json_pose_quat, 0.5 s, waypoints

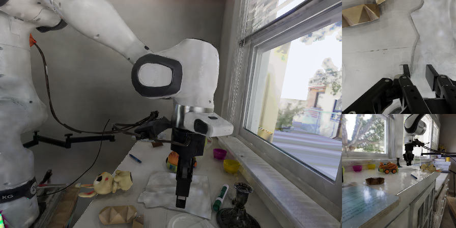R 453 -250 36, -3 -1 -100, 40 92 -2, 30. Camera 312 -586 285, 28 95 -15, 96 -27 8
{"arm": {"position": [0.453, -0.250, 0.036], "rotation": [0.012, -0.202, -0.979, 0.008], "gripper": 0.030}}

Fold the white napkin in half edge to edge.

{"arm": {"position": [0.453, -0.248, 0.014], "rotation": [-0.001, -0.206, -0.978, 0.001]}}
